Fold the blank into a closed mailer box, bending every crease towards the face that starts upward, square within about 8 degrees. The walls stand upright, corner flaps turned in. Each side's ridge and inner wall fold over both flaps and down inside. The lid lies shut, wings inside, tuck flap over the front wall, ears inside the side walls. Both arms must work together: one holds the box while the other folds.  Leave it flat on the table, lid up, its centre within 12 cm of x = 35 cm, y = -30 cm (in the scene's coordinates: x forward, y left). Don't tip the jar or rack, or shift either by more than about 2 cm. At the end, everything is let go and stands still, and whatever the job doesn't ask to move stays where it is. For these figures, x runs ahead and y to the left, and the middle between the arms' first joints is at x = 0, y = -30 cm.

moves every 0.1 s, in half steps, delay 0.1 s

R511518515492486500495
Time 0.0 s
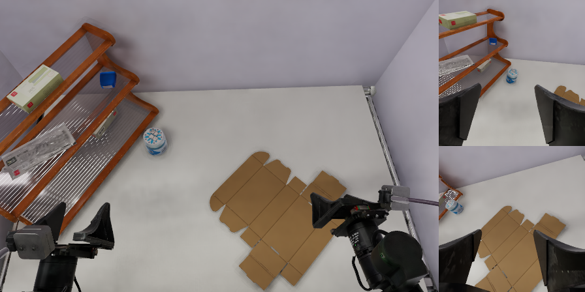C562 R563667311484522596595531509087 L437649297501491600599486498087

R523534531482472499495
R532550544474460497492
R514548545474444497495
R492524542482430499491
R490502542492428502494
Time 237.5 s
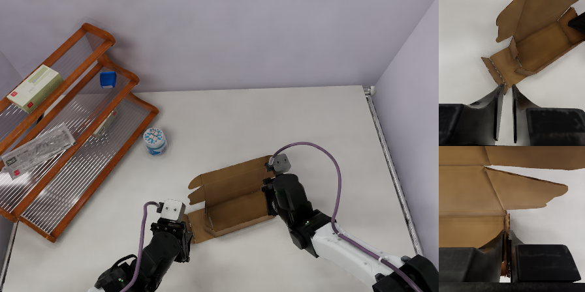C562 R536719329476567571595500532008 L483708298531554578595476479016

L469518517497440482505
R500502498 L467524519497438484507
R500502498 L467528519497438486500
L471520515498452490500
L473514517498454490500
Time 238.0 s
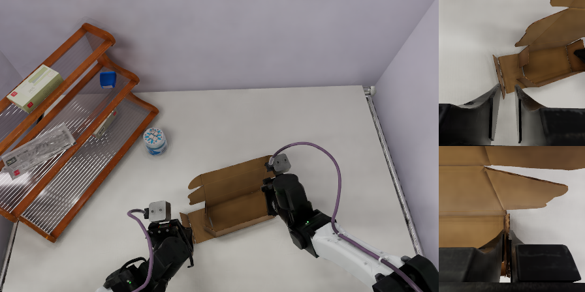C562 R536719329476567571595500532008 L480710300513553584593464509024

L475508519501452488500
L479508515500460492500
L483504513500472498500
L485498511502482502500
L489496512502488504500
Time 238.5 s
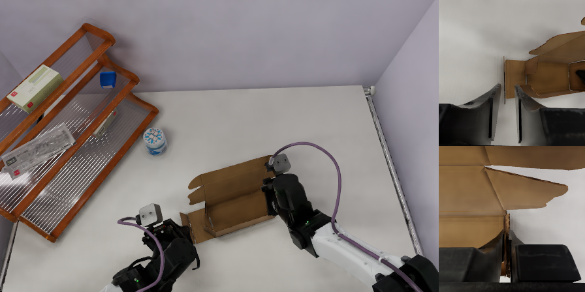C562 R536719329476567571595500532008 L478712301501554584586457527024

L492498510502490506500
L492498510502492508500
L492498508500494508500
L494500504500496506500
L494502500
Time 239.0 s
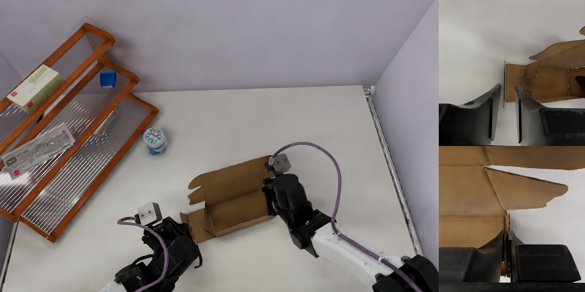C562 R536719329476567571595500532008 L477711303497553585585457530024

L496504498
L500504498
hold
hold
hold
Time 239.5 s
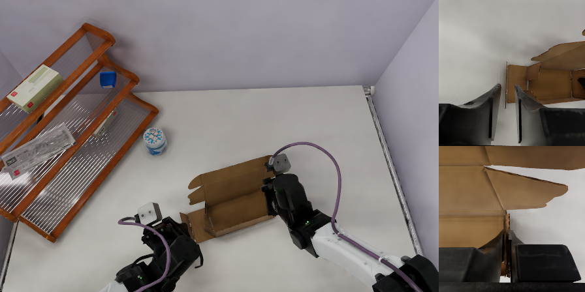C562 R536719329476567571595500532008 L477711303495553585586459531024

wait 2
L502512502502500496500
L504524506502498494500
L504536510504498492500
L500546508504496492500
L498536506502498492500
L504526506504498492500
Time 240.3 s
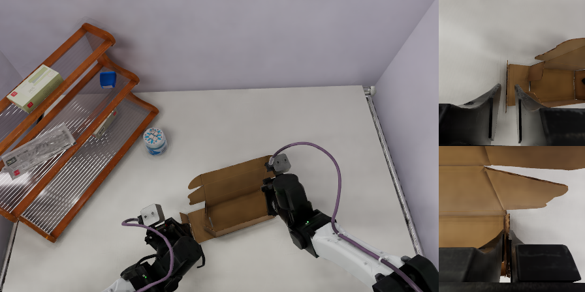C562 R536719329476567571595500532008 L478716303495553585585458531024

L508518508504500492500
R500502498 L504522508
L500522502
L498520502
L498520502
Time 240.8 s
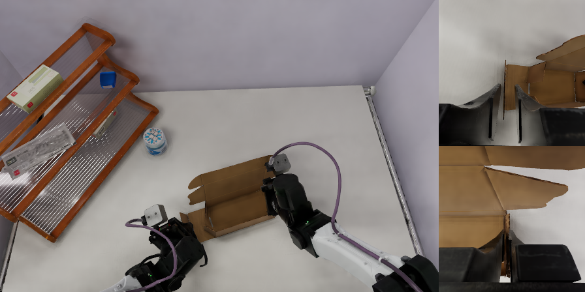C562 R536719329476567571595500532008 L480719305496551586584455530024

L498524502
L498526500
L496520500500500500485
R500502498 L494514498500500500485
L494510498500500498489
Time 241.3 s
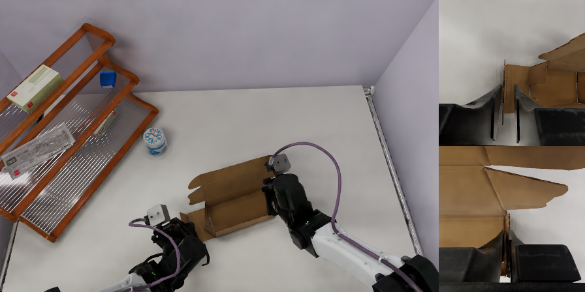C562 R536719329476567571595500532008 L481722306496551586584455531015

L494508498
L494508498
L494508496
L494508498500500498491
L496506498498500500491
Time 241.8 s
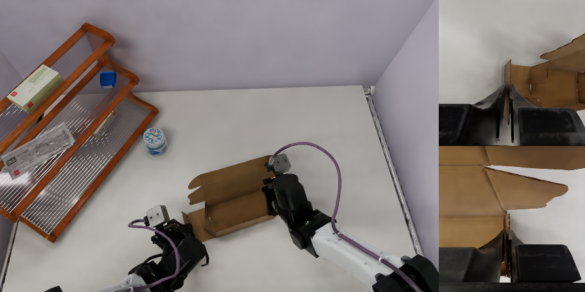C562 R536719329476567571595500532008 L480722306496551586584455531007

hold
L508498502
L508498502
L508498502
L506498502
L506498502
L506496502
L506496502
L506496502
L506496502
L506496502
L506496502
L506496502
L506496502
L506492502
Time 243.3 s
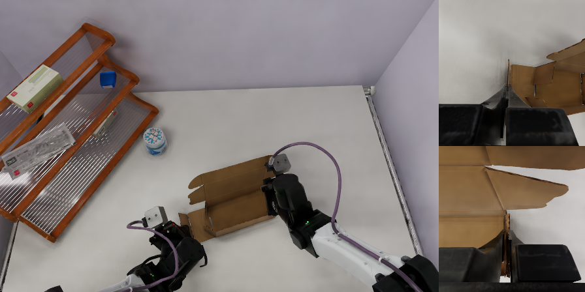C562 R536719329476567571595500532008 L479723305495551586584456531001

L506490502500502502500
L506484502498502502500
L506482504498502504500
L508478504498502508500
L510476504497502512500
